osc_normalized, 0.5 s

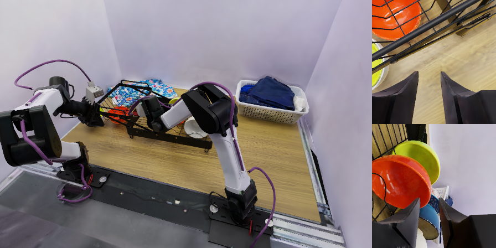R 366 56 124, 94 17 -29, 29 -1 96, 29. L 203 330 115, 67 -37 -64, -48 -88 0, 34. Camera -330 -207 652, 74 20 -65, 27 -96 0

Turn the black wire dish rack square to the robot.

[0.007, -0.169, 0.284, 0.260, 0.168, -0.219, 0.30, -0.012, -0.079, 0.001, -0.004, -0.007, 0.006, 0.38]
